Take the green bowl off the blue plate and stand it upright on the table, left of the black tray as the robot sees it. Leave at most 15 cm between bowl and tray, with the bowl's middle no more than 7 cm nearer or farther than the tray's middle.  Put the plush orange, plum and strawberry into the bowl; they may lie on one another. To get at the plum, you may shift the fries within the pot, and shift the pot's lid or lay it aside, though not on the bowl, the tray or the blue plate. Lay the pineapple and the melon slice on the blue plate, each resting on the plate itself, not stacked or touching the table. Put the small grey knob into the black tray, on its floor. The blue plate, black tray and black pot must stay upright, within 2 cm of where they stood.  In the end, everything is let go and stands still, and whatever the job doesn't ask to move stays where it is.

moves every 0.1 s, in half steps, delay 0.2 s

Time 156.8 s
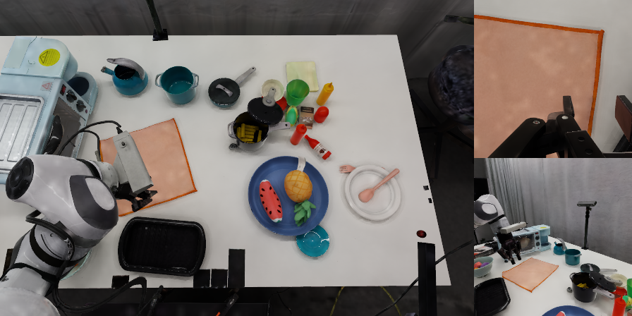C572 R443687291531593518546502411041e453560186

R579516581508482486500
R567516574507484488500
R570516575507484488500
R572518576507484488500
R579518581508482486500
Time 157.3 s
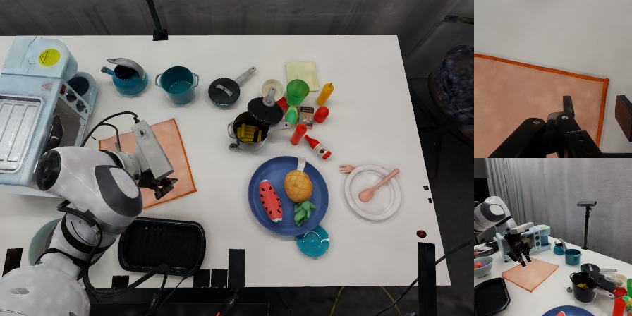C572 R455688299536590523551501414041e454562191

R568518572506484490500
R569520572506486490500
R570520575506486490500
R579522581507484488500
R566522571506486490500
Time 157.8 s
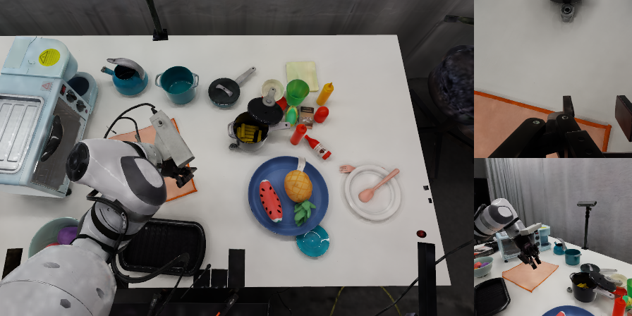C572 R468688308540588527555500417041e455564196

R566536571506486492500
R564546570505486493500
R563552572505488493500
R557550565502488494500
R547552559502490494500
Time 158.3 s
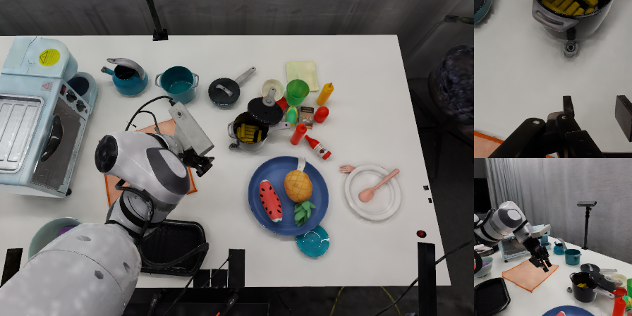C572 R480691316543585530558500419041e456567203

R537550552503490497500
R528548547503490497500
R523544542503490497500
R521540539503490497500
R518536536503492499500
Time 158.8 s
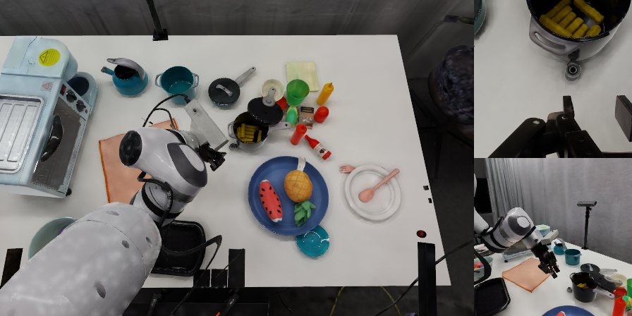C572 R487697321543585531559499419041e456572210

R514528530503492499500
R512528529503492499500
R512528529503492499500
R512532529503492499500
R511532526503492499500
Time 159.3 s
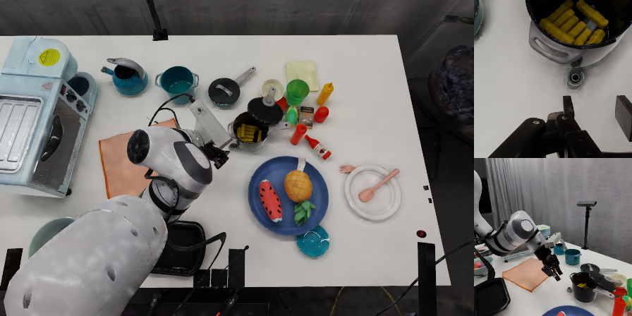C572 R490700324544584531559499419041e456575214

R510528524503492499500
R508524523503492499500
R506520522503492499500
R507518520503492499500
R506516516501494498500
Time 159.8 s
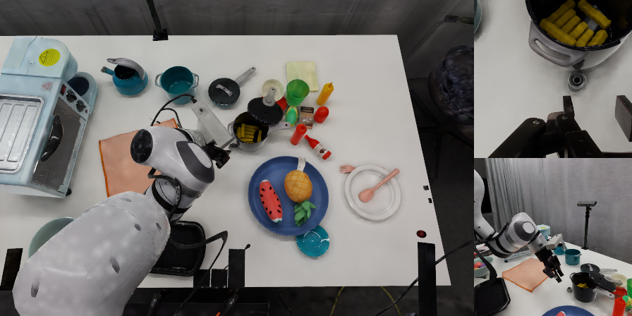C572 R490702325544584531560499420041e456576215

R504512510
R501506507
R496500505
R496498500
R496496498
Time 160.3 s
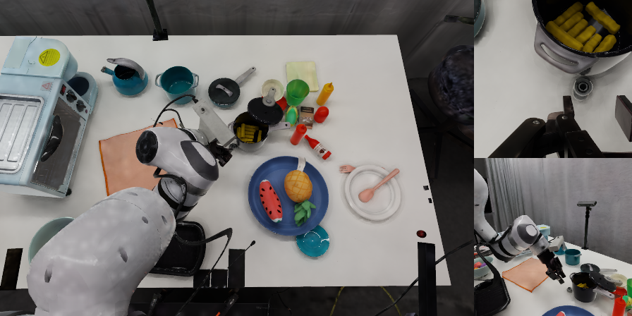C572 R492704327543584533562499422041e457579218

R497498497
R498498495
R498498495
R500498496
R500498496
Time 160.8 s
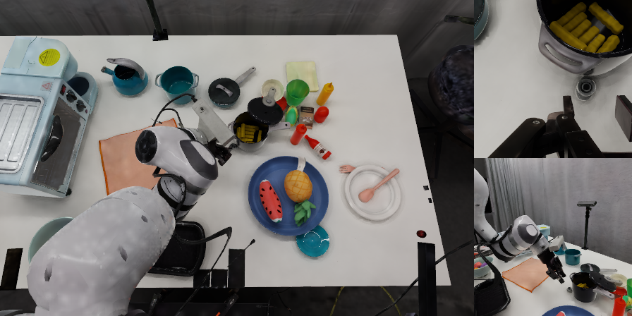C572 R491704328543584534562499422041e457579218

R500498494
R500498496
R500498496
R500498496
R500498496
R500498496
R500498496
R500498496
R502498494
R502498494
R502498496
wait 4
R503510503
R507518509
R511530515
R517544522
R516550529
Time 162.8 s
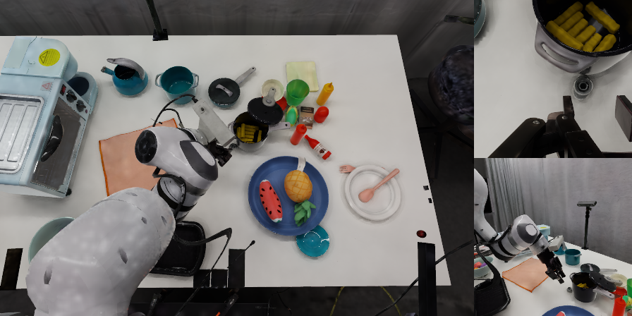C572 R491704327543584533562499421041e457578217

R518552536
R515550541
R515548543506496502500
R513546540506496502500
R514544538506496502500
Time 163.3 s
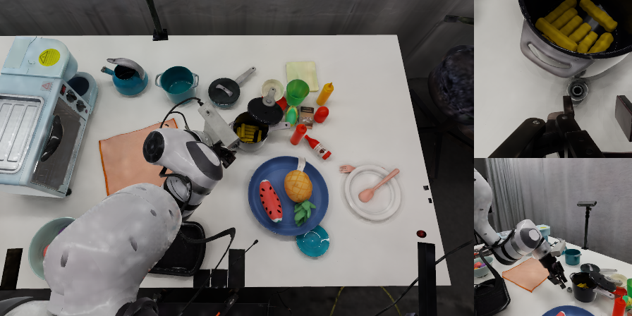C572 R495710327544584531561497421041e458582221

R513540536506496502500
R512534533506496502500
R508526532506496500500
R503520529504496500500
R501514529504496500500
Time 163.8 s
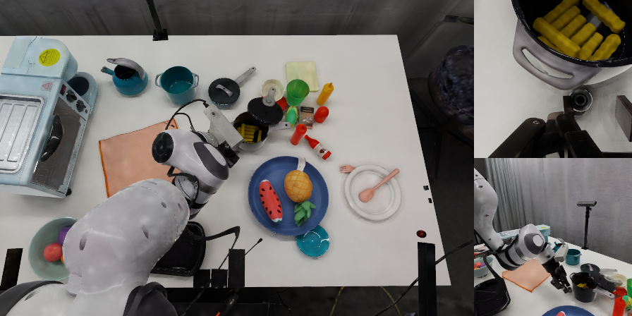C572 R497715329544584531561498421041e459585224

R500512526504496500500
R500512526
R501514524
R500512522504496500460
R502510516503498499460
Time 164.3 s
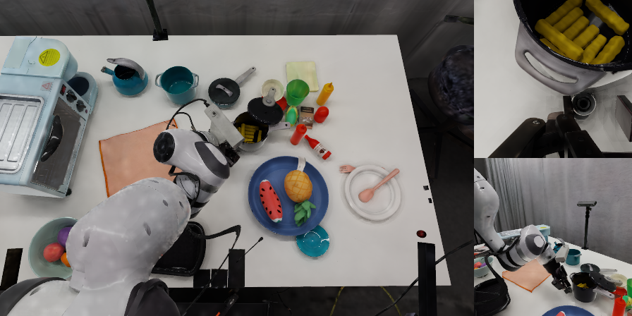C572 R497716330543584532561498421041e459587225

R503506508503500499461
R502500505500500500471
R500498500500500500480
R499498497500500500480
R497498497500500500480
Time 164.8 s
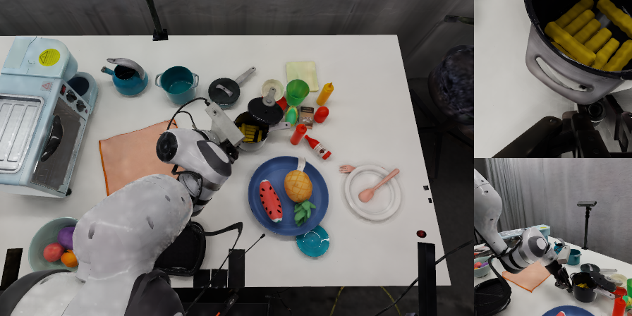C572 R498718333543584534562500422021e459589227

R497498497
R500498496
R500498496
R500498496
R495490491
R491482490
R479460478
R469438470
R458412456
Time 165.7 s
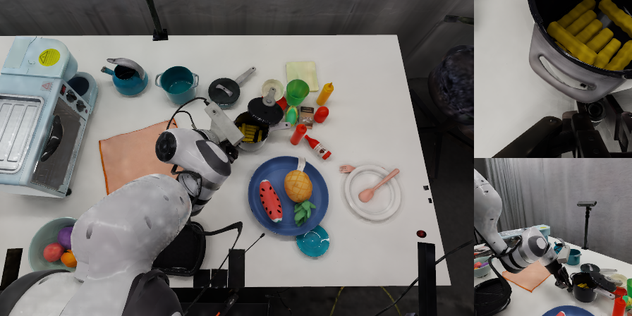C572 R497717333543584534562500422021e458588226

R452394443
R461404443
R469420444494502498490
R483450452494502500490
R493474460494502500490
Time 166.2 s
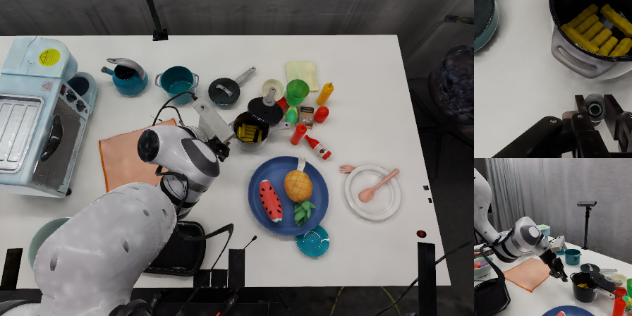C572 R490704330542583536563502422021e456580220

R498488469494500500490
R500494474493500497490
R500494480494500498490
R501492483494500498490
R500490485
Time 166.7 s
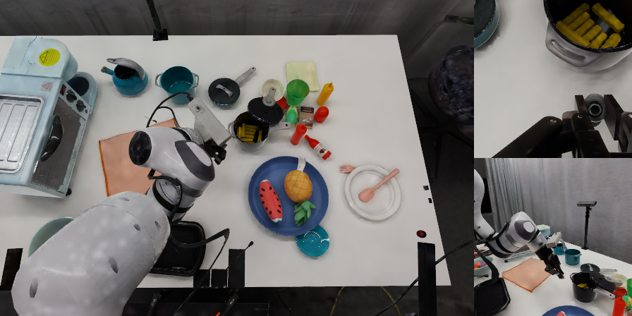C572 R488700327542583536562502422021e456576215

R500490489
R500494494
R503498497
R504502500
R504504502
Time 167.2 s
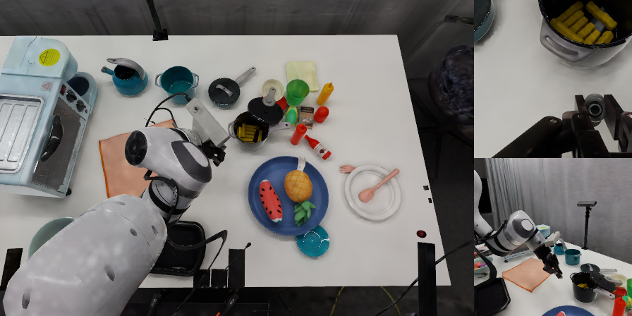C572 R488699325543584534562500422021e456575213

R501504503
R498504504
R498502504
R498502504
R498502504
R498502504
R498502504
R498502504
R498502504
R498502504
R498502504
R498502504
R500502504
R496502494500504500490
R492502484500506500490
R479502457500516500490
R467502428500524500490
R470498427500524500490
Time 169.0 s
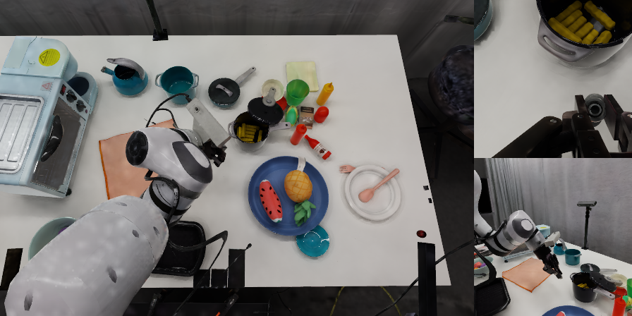C572 R488699324543584533562500421021e456574213

R469488413501524498490
R472480406502526496490
R473478393502530496490
R481478412502524496490
R478478408503522497490
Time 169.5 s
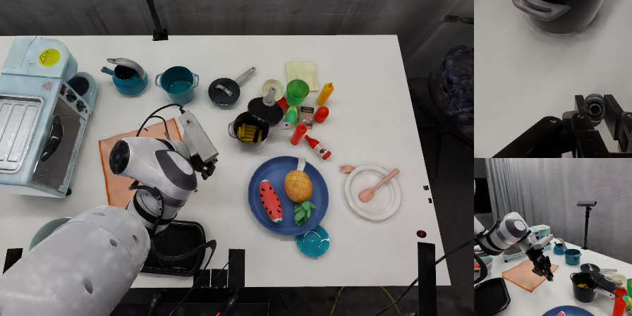C572 R481702314546585527551499414021e454572209

R479480405503524497490
R475482394503526497490
R480482413502520496490
R476480412503520497490
R476480407503522497490
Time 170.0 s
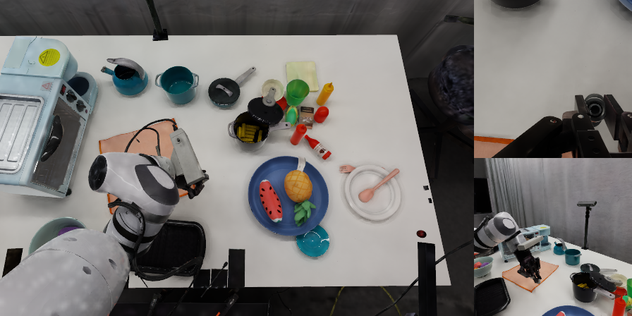C572 R475701300549585520539499408021e452567202

R472480397503524497490
R477482415503520497490
R474480411503518497490
R471482408503520497490
R467482397503522497490
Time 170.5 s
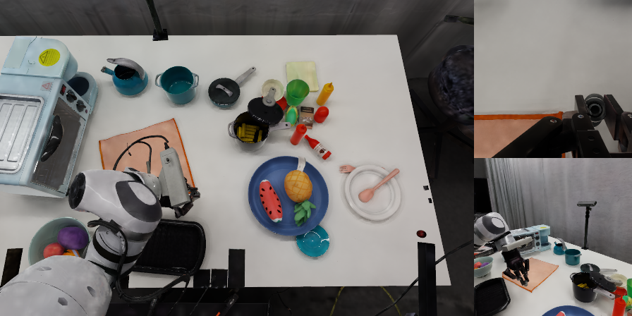C572 R470701286552584515529499404021e452564195

R473484415503518499490
R473484410503518499490
R472484406503520499490
R472484401503520499490
R466492395503520499490
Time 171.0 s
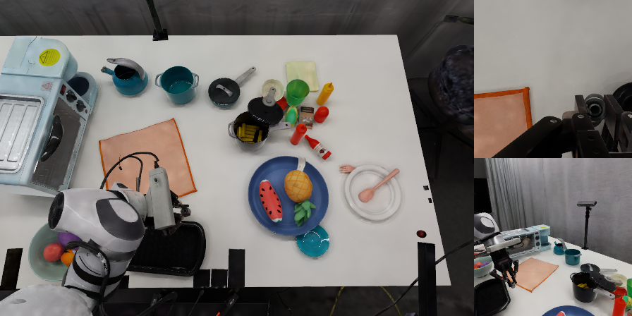C572 R464701275553584511522499402021e453561189

R464498394503518499490
R477498416503516499490
R484512430503512499490
R490526442503510499490
R495522455503508499490
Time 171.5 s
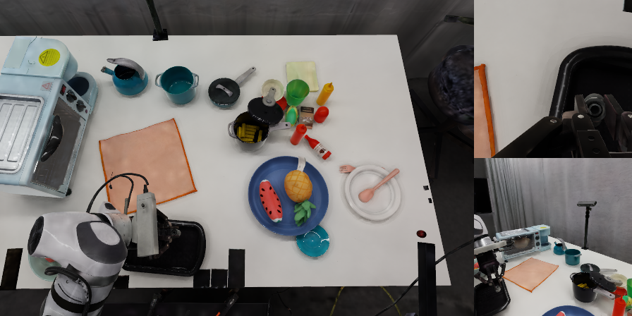C572 R457702260554584506514498401021e454559182

R494532467504506500490
R495538481504506500490
R496544488
R499538493
R500534496
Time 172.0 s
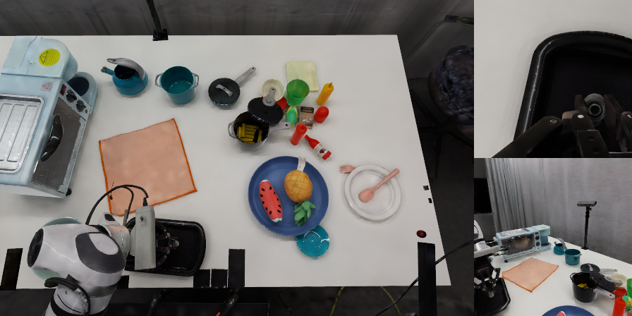C572 R456707252554584504510498401021e453559183

R502530501
R500526504505500498490
R501524507505500498490
R501522509507500499490
R502522510507500499490
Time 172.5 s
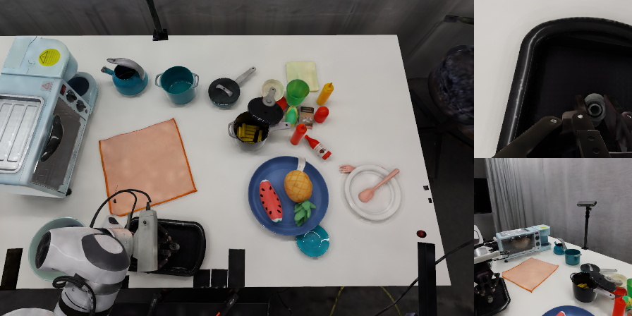C572 R455712250554584502509497400021e450561187

R502522510507500499490
R504516510
R504510510
R506506511
R506502511
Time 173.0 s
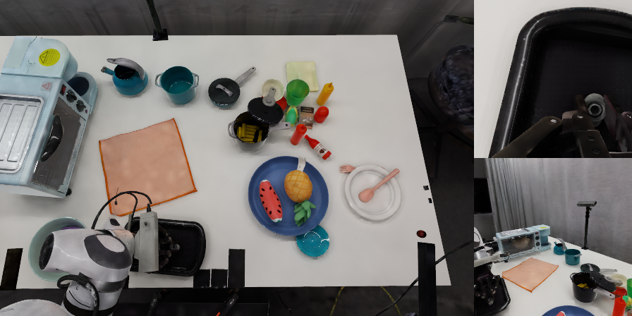C572 R455715250554584503510497401021e449562190

R507502509505500498525
R505502509505500498525
R506502507504500500525
R505502504503502499516
R503502503502502501507
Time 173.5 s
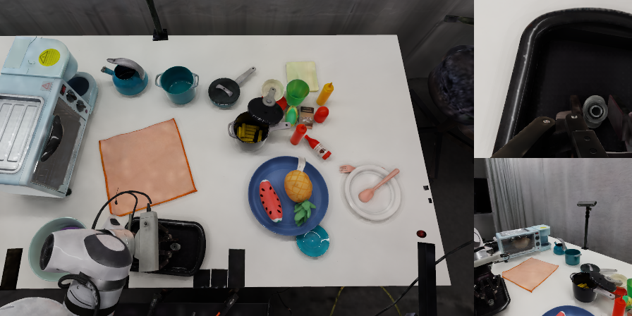C572 R455716251554584504510499401034e448562190

hold
hold
hold
hold
hold
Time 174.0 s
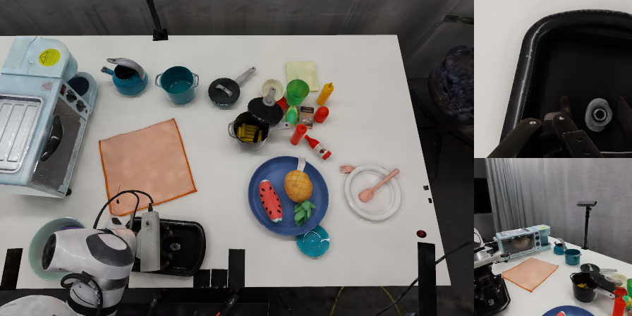C572 R456716251554584505509500400046e448562190

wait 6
R492490499
R488480497
R476452496500500500540
R464422492498500499540
R466380488496502509540
R469348485494500519531
R482328481491500533522
R490320476490498544512
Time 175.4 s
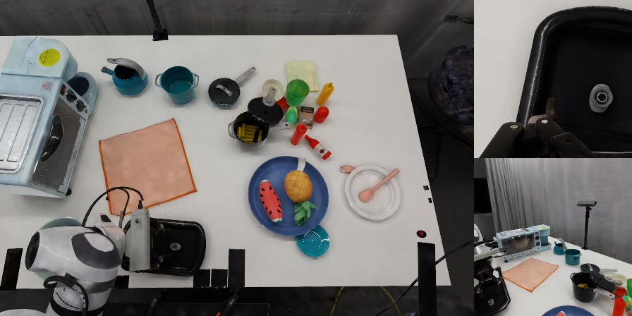C572 R450708253553585506509501400072e451560184

R498334469489498547500
R501354461489496547500
R502394460490496539500
R499428461491494531500
R496464464491494520500
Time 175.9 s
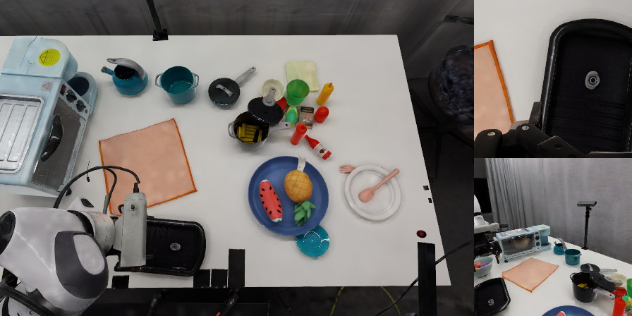C572 R448679255532595503507501400089e467556160

R495486465490496513500
R495498470491496507500
R496502472491496505500
R496502474491496505500
R497500477491496505500
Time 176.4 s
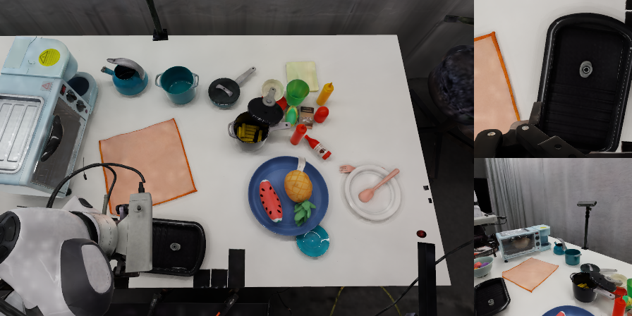C572 R448672254523597503508501400089e474558151

R498498480494496504500
R499496487
R501496492
R502496496
hold
